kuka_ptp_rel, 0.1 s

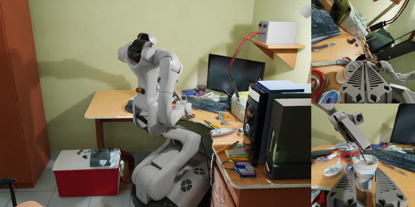R joints -110 -13 -22 -117 -8 -17 30, 150 121 52, 55 76 -35, 81 -59 0, 77. L joints 32 76 82 -93 -86 34 -60, 144 116 143, -1 -94 -35, -51 -29 81, 2. Base. Camera -1291 -1383 848, 58 74 -34, 78 -62 0

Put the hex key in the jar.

R: GRIP(37.6)
L: PTP_REL {A1 0.25, A2 -0.34, A3 0.10, A4 0.48, A5 0.19, A6 -0.39, A7 -0.15}
L: GRIP(0.3)
